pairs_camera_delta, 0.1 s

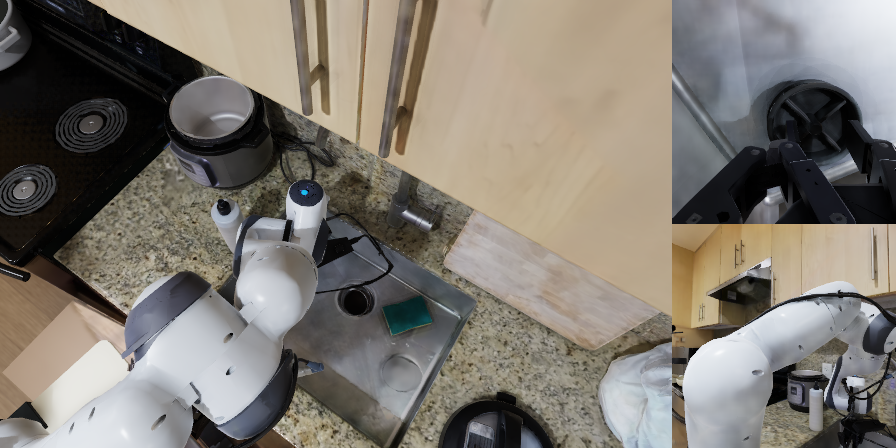R -81 74 1175, -5 39 92, -88 42 -23, 40. Camera 1135, 0 -45 -89

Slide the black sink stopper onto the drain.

position x=+2 y=+1 z=+27 rotation rx=+1.6 ry=-0.3 rz=-0.4 grip=-1
